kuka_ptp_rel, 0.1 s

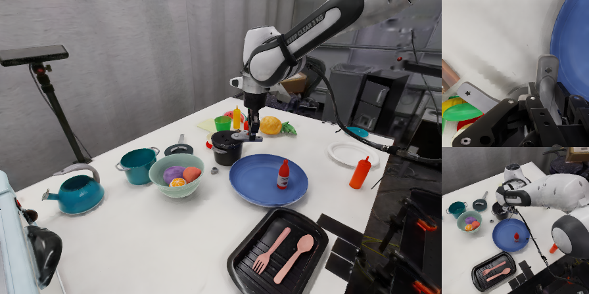R joints -4 35 3 -94 -1 130 -41, 687 -22 107, 0 1 -100, -65 76 0, 25. Camera 317 569 496, 56 -63 -53, -76 -65 -2

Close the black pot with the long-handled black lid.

PTP_REL {A1 0.01, A2 0.15, A3 -0.01, A4 0.25, A5 0.00, A6 -0.20, A7 0.01}
GRIP(5.2)
